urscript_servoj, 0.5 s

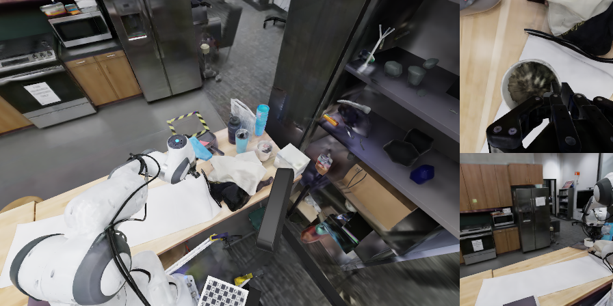R joints -96 -13 50 -141 20 141 -155, 355 -356 231, 14 -9 -99, -99 -7 -14, 6. Camera -149 -203 1116, 45 -35 -82, -62 -78 0
servoj([-1.6736, -0.2312, 0.8744, -2.4596, 0.3429, 2.4584, -2.7013])
rq_move(235)

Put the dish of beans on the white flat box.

servoj([-1.4073, -0.3454, 0.7660, -2.5463, 0.4228, 2.4705, -2.7232])
rq_move(255)
